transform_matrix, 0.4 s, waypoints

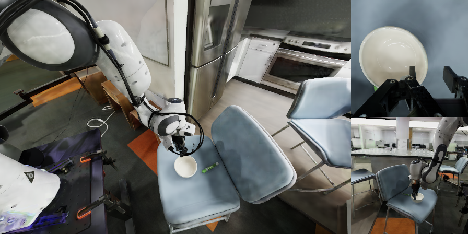R 573 9 100, -2 -19 -98, -3 98 -19, 47. Camera 393 -323 773, 30 64 -71, 90 -44 -1
matrix: -0.999 -0.033 -0.023 0.573 -0.028 0.982 -0.189 0.009 0.028 -0.188 -0.982 0.100; gripper: 0.047

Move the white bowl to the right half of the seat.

matrix: -0.999 -0.036 -0.026 0.572 -0.030 0.980 -0.198 0.001 0.033 -0.197 -0.980 0.058; gripper: 0.046
